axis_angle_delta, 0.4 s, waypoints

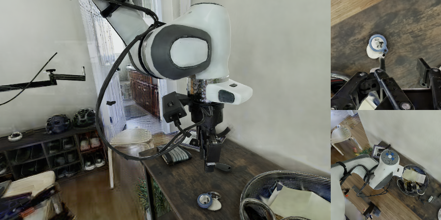R 538 -58 94, -1 0 -100, 41 91 -1, 50. Camera 299 -362 370, 39 86 -33, 90 -44 -7

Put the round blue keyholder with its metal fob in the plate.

position: -2.7 -3.1 -4.0; rotation: 0.13 -0.22 0.97 2.8; gripper: 5.0
